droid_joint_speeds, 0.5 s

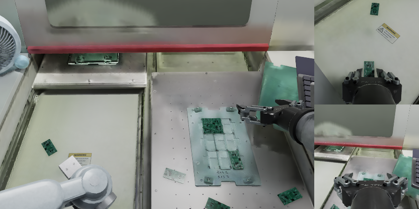R joints -72 -34 58 125 144 -17 35, 538 -201 359, 81 14 -57, 16 -99 -3, 101. L joints 145 35 -98 -116 -155 -23 -79, 436 270 22, 27 26 -93, 71 -70 0, 43. Camera 115 50 857, 65 -1 -76, -2 -100 0

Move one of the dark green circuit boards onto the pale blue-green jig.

[0.00, 0.00, 0.00, 0.00, 0.00, 0.00, 0.00, 0.00, 0.01, 0.01, 0.04, 0.01, 0.01, -0.02, 0.04, 0.57]
